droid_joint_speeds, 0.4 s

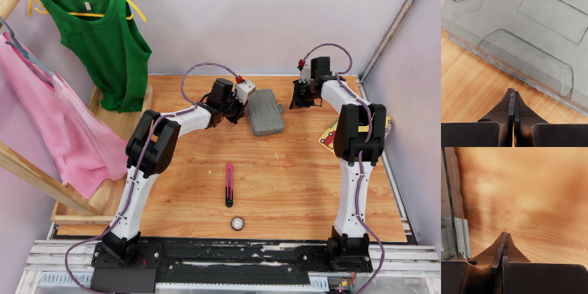R joints 1 137 110 -30 -16 0, 558 -243 34, 52 30 -80, 17 -96 -25, 0. L joints -31 137 99 4 16 10, 512 -46 41, 54 -64 -55, -76 -65 0, 0. Camera -118 11 854, 51 3 -86, 2 -100 -2

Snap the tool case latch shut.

[0.00, 0.01, 0.02, -0.02, 0.01, 0.00, 1.00, 0.00, 0.00, 0.00, 0.00, 0.00, 0.00, 1.00]
